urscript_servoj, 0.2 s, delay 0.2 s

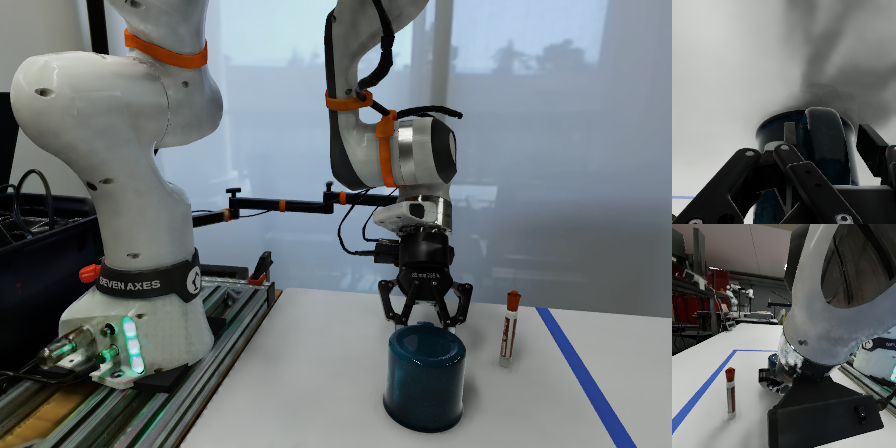R joints -15 23 40 -144 -64 123 164, 367 72 43, 5 -58 -81, 100 9 0, 50. Camera 331 -485 385, -16 95 -28, 99 17 1
servoj([-0.2673, 0.4018, 0.7039, -2.5145, -1.1104, 2.1484, 2.8709])
rq_move(111)

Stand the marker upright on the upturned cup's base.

servoj([-0.2978, 0.2504, 0.7930, -2.5371, -0.9296, 2.1485, 2.7448])
rq_move(110)
